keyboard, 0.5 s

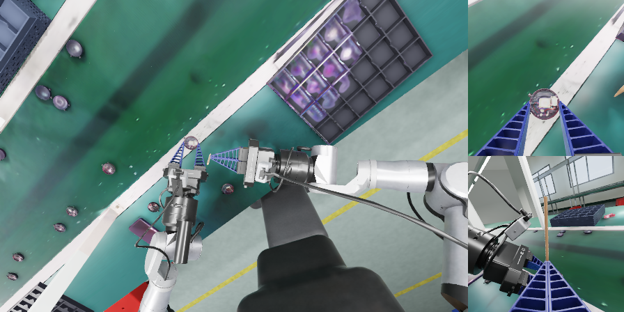R -52 538 -251, -99 -3 13, 11 26 96, 2. L -128 637 -258, 9 64 76, 99 -1 -12, 41. Camera 706, 0 91 -42, 100 0 0

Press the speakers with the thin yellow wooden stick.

R> f1 x2 L> a45 f23 w25 q9 x19
